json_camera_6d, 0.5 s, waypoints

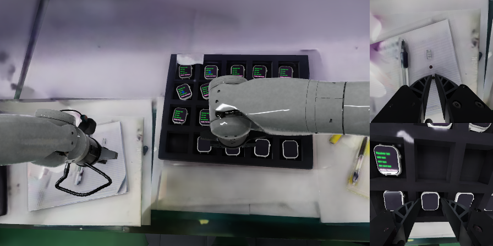R 125 63 826, 17 34 92, 98 -4 -17, 43. L -224 97 874, 14 26 95, 98 8 -17, 16. Camera 846, -14 -26 -96
{"right": {"position": [0.125, 0.063, 0.826], "rotation": [0.021, -0.939, 0.344, 0.985, -0.040, -0.168], "gripper": 0.043}, "left": {"position": [-0.224, 0.097, 0.874], "rotation": [0.120, -0.962, 0.247, 0.983, 0.079, -0.168], "gripper": 0.016}}

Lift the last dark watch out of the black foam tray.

{"right": {"position": [0.117, 0.053, 0.788], "rotation": [0.024, -0.939, 0.342, 0.986, -0.033, -0.161], "gripper": 0.042}, "left": {"position": [-0.230, 0.084, 0.832], "rotation": [0.120, -0.962, 0.247, 0.983, 0.080, -0.168], "gripper": 0.017}}
